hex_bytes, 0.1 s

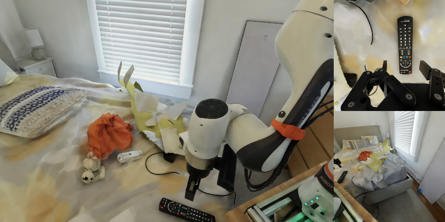R 110 548 350, 2 100 7, -39 7 -92, 71. Camera 712, 2 56 83, 100 -4 0

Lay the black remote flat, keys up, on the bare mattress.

7F28218147E48057C632C
